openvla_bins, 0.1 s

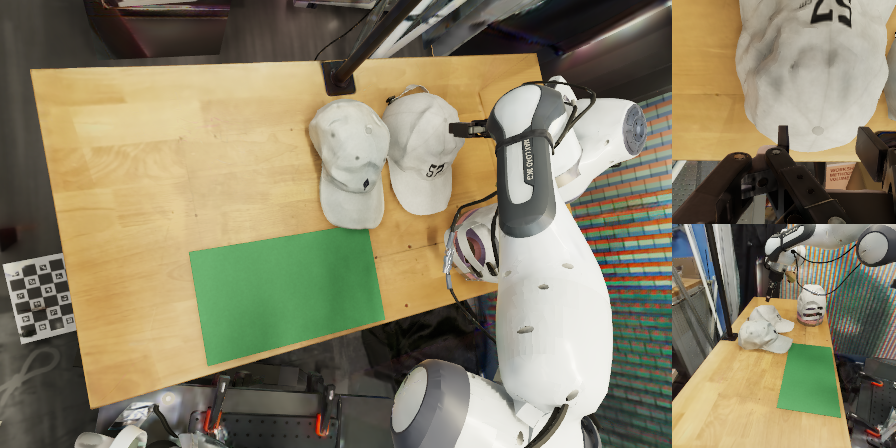R 259 -197 908, -43 -20 88, -90 17 -40, 50. Camera 886, 38 -12 -92

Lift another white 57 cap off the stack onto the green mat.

128 128 128 128 128 128 152
